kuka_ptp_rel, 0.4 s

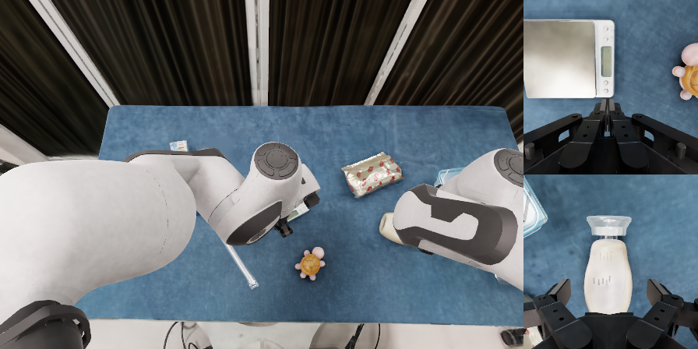R joints -10 1 -11 -156 0 158 44, 372 -397 82, 0 0 -100, -94 35 0, 85. L joints -11 20 -24 -136 17 153 -31, 401 -55 60, -1 -1 -100, -89 -46 1, 1. Camera 179 -34 851, 40 1 -92, -2 -100 -2

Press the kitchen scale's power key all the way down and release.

R: PTP_REL {A1 0.06, A2 0.01, A3 -0.05, A4 -0.04, A5 -0.04, A6 0.05, A7 0.06}
L: PTP_REL {A1 0.04, A2 -0.09, A3 -0.08, A4 -0.04, A5 -0.04, A6 -0.02, A7 0.01}
L: GRIP(0.1)
